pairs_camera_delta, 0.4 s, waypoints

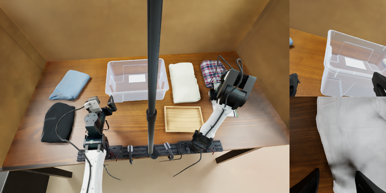R 455 30 988, 2 54 84, 99 11 -9, 43. L -224 17 813, 0 -79 61, 94 -20 -26, 94. Camera 874, -1 -54 -84

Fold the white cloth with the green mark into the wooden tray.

R: position x=-4 y=+8 z=-1 rotation rx=-1.0 ry=-0.5 rz=+0.4 grip=-43 | L: position x=+0 y=+0 z=+0
